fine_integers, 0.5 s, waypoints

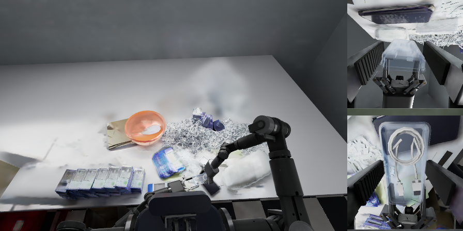R 396 -204 93, 3 21 -98, -96 -27 -9, 62. L 379 -149 80, 32 -91 -25, 94 33 -2, 58. Camera -88 20 1280, 67 -3 -74, -6 -100 -1
39625,-20358,9317,-23619,17695,1472,6152,37868,-14851,7977,10916,15679,-8706,5767

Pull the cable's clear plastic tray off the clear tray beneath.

39669,-20309,10013,-24072,17926,495,5108,37902,-15113,8501,10915,15609,-8659,4178
